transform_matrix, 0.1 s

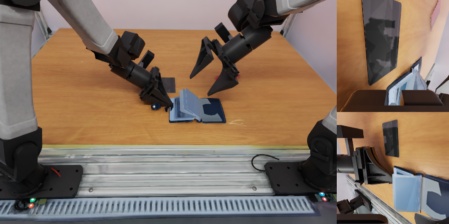R 230 -81 97, -1 71 -71, -8 -71 -70, 74. L 239 5 14, -7 -81 -58, 4 -58 81, 0. Camera -196 31 425, 70 -3 -71, -3 -100 2
right matrix: 0.997 -0.079 -0.014 0.230 -0.046 -0.707 0.706 -0.081 -0.066 -0.703 -0.708 0.097; gripper: 0.074
left matrix: 0.997 0.037 -0.074 0.239 -0.038 -0.583 -0.812 0.005 -0.073 0.812 -0.580 0.014; gripper: 0.000

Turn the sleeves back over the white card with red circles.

right matrix: 1.000 -0.030 -0.007 0.240 -0.013 -0.622 0.783 -0.096 -0.028 -0.783 -0.622 0.121; gripper: 0.053
left matrix: 0.996 0.042 -0.077 0.243 -0.038 -0.582 -0.812 0.011 -0.079 0.812 -0.578 0.030; gripper: 0.002
